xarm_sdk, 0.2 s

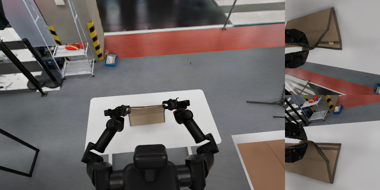R 594 -182 203, 49 37 -79, -84 -4 -54, 9. L 578 108 200, 52 -38 -77, 84 5 54, 9. Camera -103 33 1392, 57 -3 -82, -8 -100 -1
right.set_servo_cartesian([593.7, -181.5, 203.3, -145.4, 16.6, -75.8])
right.set_gripper_position(81)
left.set_servo_cartesian([577.5, 107.6, 199.9, 144.9, 20.0, 79.9])
left.set_gripper_position(80)

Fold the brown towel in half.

right.set_servo_cartesian([600.8, -180.6, 197.5, -146.0, 16.7, -75.5])
right.set_gripper_position(0)
left.set_servo_cartesian([585.0, 105.8, 197.8, 144.9, 20.0, 79.7])
left.set_gripper_position(0)
